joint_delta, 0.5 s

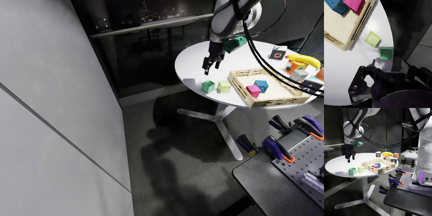R joints 5 29 -2 -110 1 139 -10, 626 39 130, 0 0 -100, -22 98 0, 88. Camera 139 544 543, 65 -24 -72, -43 -90 -8

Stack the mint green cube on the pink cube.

R502544500508504535512500
